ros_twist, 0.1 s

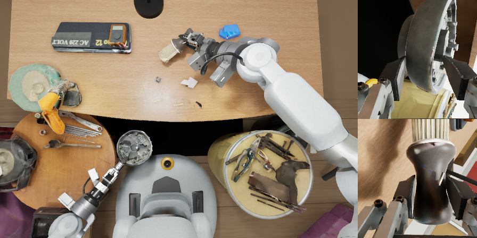R 631 -74 253, 54 58 -61, 26 57 78, 37. L 185 169 102, 70 -54 -47, 38 -29 88, 47. Camera 306 -21 871, 7 -5 -100, -1 -100 5

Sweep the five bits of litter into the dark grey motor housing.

right_twist: {linear: {x: -0.003, y: 0.117, z: 0.042}, angular: {x: -0.40, y: -0.38, z: 0.90}}
right_gripper: {position: 0.000}
left_twist: {linear: {x: 0.038, y: -0.104, z: 0.001}, angular: {x: 0.05, y: -0.01, z: -0.65}}
left_gripper: {position: 0.003}
